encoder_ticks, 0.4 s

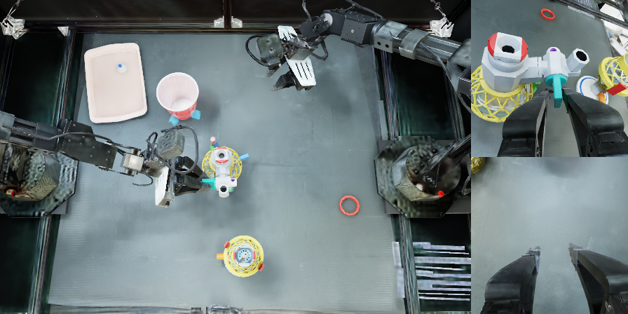R joints -45 6 22 34 51 -79, 214 -111 108, -15 48 -87, 96 29 -1, 29. L joints -2 -2 53 15 -25 -36, -40 43 120, -15 -88 -44, -92 -5 40, 7. Camera -207 -15 934, 27 -1 -96, 0 -100 1
1541,2115,2294,2435,2631,1145,29,2028,2022,2652,2219,1760,1640,7

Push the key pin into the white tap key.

1464,2081,2403,2413,2441,1359,28,2028,2022,2652,2219,1760,1640,0
